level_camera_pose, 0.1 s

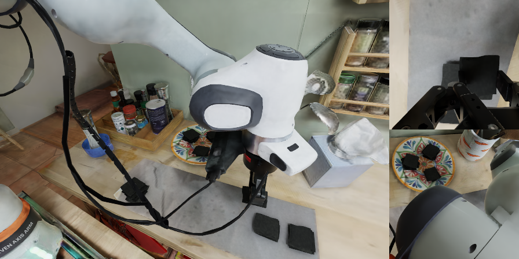R 119 419 293, 0 100 3, 28 -3 96, 44. Camera 524, -4 58 81, 100 7 0
R530605323500600503528497596044

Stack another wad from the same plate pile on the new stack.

R538617315499600500533500594033
